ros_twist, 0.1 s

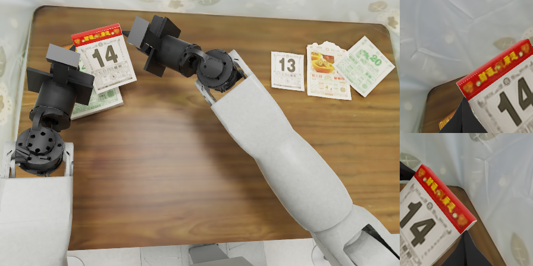R 604 172 146, 58 77 -27, 80 -47 38, 0. L 571 279 147, 96 -17 -23, -25 -91 -34, 0. Camera 279 123 634, 21 -14 -97, -12 -99 12

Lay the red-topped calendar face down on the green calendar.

right_twist: {linear: {x: 0.083, y: 0.100, z: -0.010}, angular: {x: 0.13, y: -0.42, z: -0.13}}
right_gripper: {position: 0.000}
left_twist: {linear: {x: 0.089, y: 0.105, z: -0.004}, angular: {x: 0.08, y: -0.37, z: -0.06}}
left_gripper: {position: 0.000}
